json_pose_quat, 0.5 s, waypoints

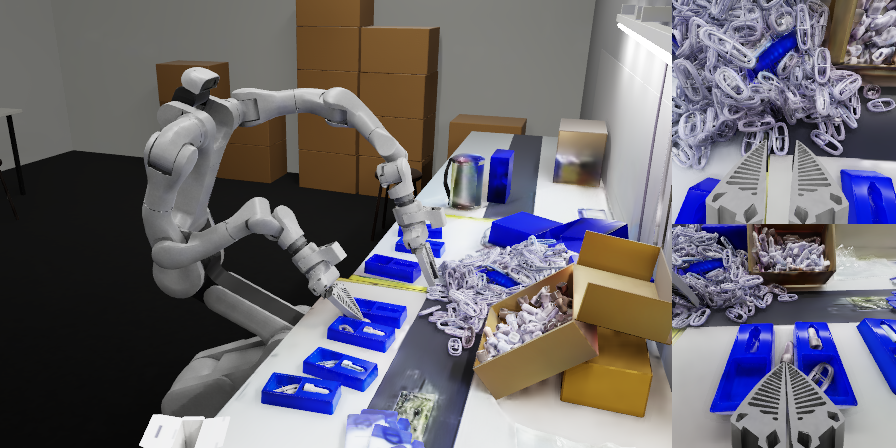R 317 -170 26, 68 -15 -72, -21 -98 0, 0. L 509 32 68, 37 -6 -93, -14 -99 0, 46. Base. Camera 541 -1634 836, -18 92 -34, 98 19 0
{"right": {"position": [0.317, -0.170, 0.026], "rotation": [0.042, 0.921, -0.099, 0.375], "gripper": 0.000}, "left": {"position": [0.509, 0.032, 0.068], "rotation": [0.016, 0.979, -0.071, 0.190], "gripper": 0.046}, "base": [0.000, 0.000, 0.000]}

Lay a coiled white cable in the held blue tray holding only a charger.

{"right": {"position": [0.404, -0.193, 0.029], "rotation": [0.045, 0.921, -0.099, 0.374]}, "left": {"rotation": [0.017, 0.979, -0.070, 0.190], "gripper": 0.045}}
